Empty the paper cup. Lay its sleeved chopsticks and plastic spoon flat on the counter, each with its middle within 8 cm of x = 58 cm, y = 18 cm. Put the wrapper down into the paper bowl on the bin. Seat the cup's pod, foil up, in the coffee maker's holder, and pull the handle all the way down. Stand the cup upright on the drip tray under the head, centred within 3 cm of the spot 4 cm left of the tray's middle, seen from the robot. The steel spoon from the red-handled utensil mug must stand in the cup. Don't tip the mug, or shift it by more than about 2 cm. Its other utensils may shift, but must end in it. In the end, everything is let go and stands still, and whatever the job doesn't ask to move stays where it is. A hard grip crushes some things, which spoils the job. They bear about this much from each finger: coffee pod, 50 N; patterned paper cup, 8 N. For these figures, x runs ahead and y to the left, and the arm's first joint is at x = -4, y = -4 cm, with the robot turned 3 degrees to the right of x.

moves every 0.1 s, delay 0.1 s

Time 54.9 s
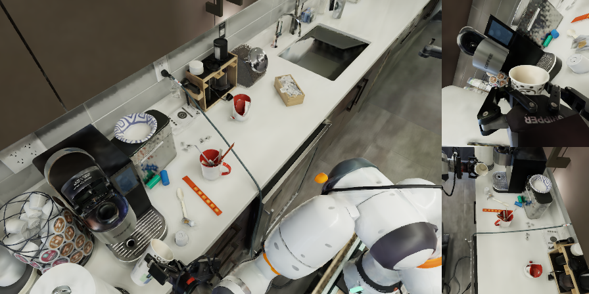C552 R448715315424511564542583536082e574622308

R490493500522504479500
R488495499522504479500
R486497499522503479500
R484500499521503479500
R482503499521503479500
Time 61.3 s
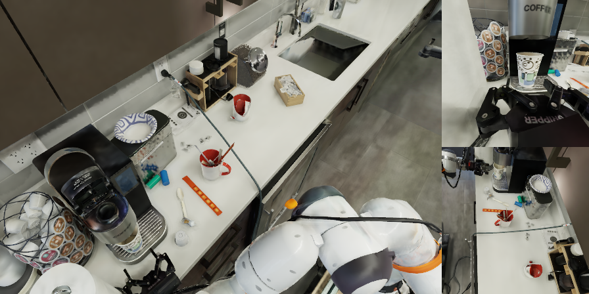C552 R436724312432510573573500568088e562635302

R539493505486505494481
R538496528476507488484
R538500542468507484495
R540500550464508480500
R541498551463508479500
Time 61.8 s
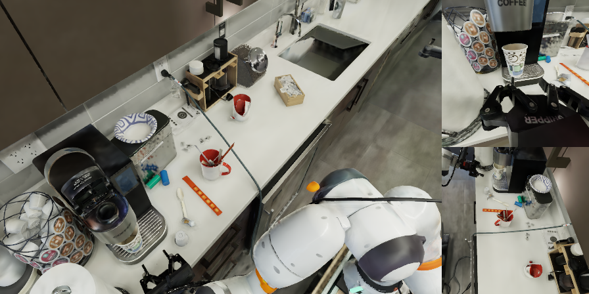C552 R448725317440536571578507562069e571625306

R536497541469507481500
R529498529475506484500
R524502520480505486500
R521505515482504486500
R518506515483504487500
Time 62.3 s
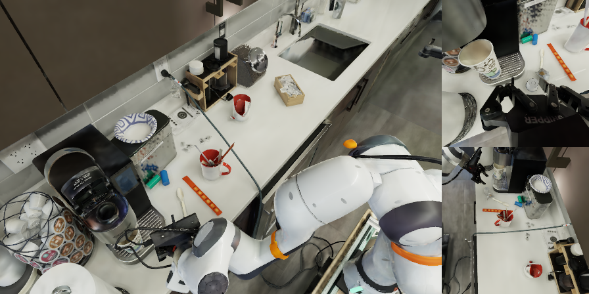C552 R461725334460573555587511548069e584615318

R516504517483504487500
R515503518483504487500
R515502518483504487500
R516502520482505486500
R516502522481505485500
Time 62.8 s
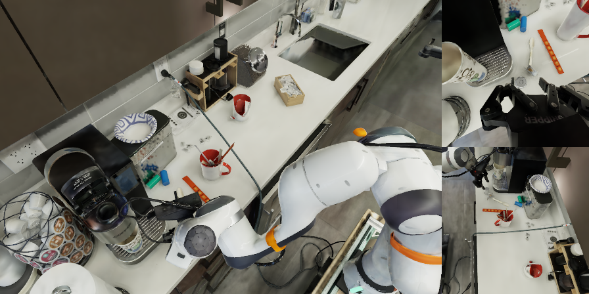C552 R467727341475587542592507539069e587613322

R513501519484504486500
R508500514488503488500
R502500505492501491500
R498501497495499493500
R496502494496498495500
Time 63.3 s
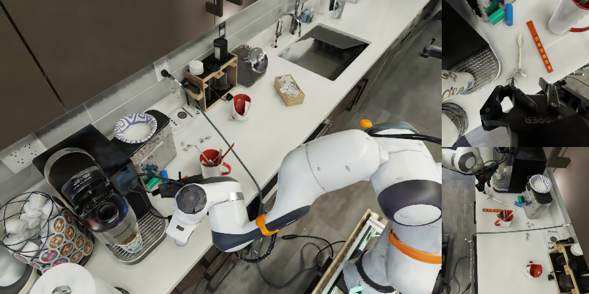C552 R473727349488595529595502532069e588613325

R495503494497498496500
R495503496497498496500
R495503497497498496500
R494502498498498497500
R494502499
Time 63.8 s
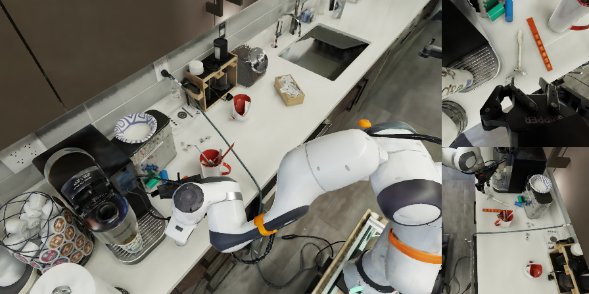C552 R473727347490596527594500533069e588614326

R495502500
R498501500
hold
hold
R502499500
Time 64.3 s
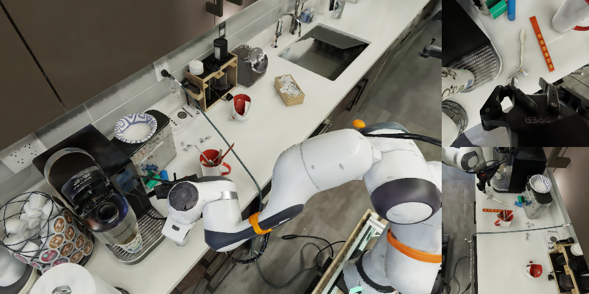C552 R472728347491596526594500534069e586615327

R502499500
R502499500
R502499500
R502499500
R502499500
R502499500
R502499500
R502499500
R502499500
R502499500
R502499500
R502499500
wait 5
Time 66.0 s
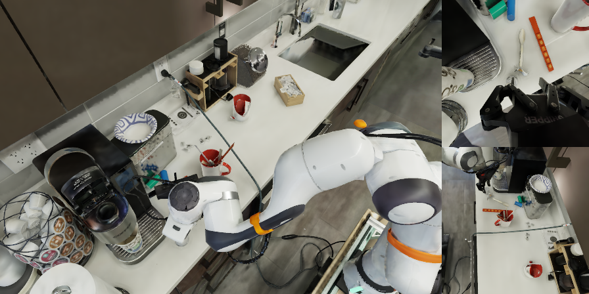C552 R472727347491596526594500534069e587614327

hold
R499501502497494499468
R499503504494487498468
R499503506492482498472
R498504507491479499482
R497504507491478500492
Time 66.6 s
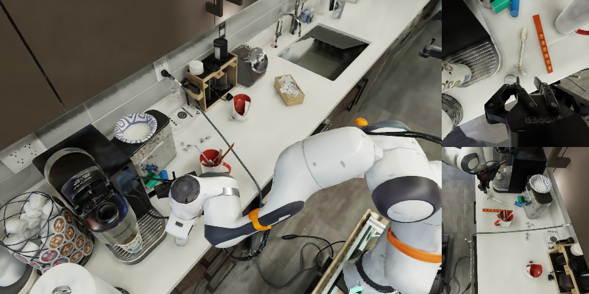C552 R473728349492597521590498544040e587614328

R496505505491477500500
R496505503491478501500
R494505503492478502500
R494506503492479502500
R493507503492479502500
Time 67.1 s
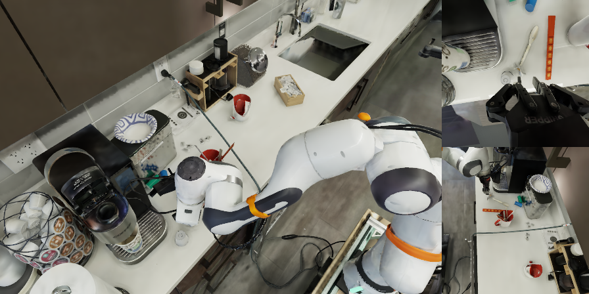C552 R474728352490599508574502567037e589614332

R492510503491479503500
R491514503491479504500
R488524502493484504500
R486532500495490503500
R484539497496494503500e482521528
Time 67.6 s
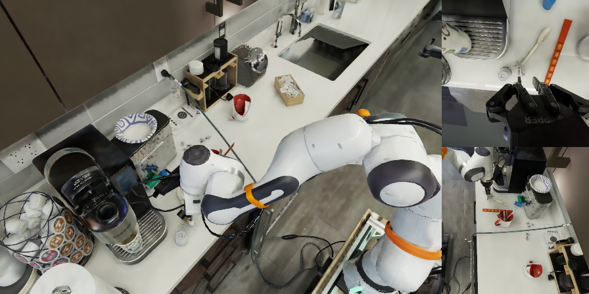C552 R475731353489599498560508580037e589616335

R484542495497496503500e480524529
R484538498498497503500
R485533500
R486522501
R486512501
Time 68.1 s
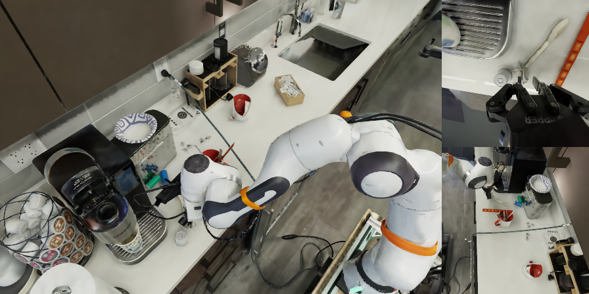C552 R474744352488599495555511583037e584621341

R487506502
R487503502
R487503502501502502463
R487502503501502502463
R489503502500501502467e496508512
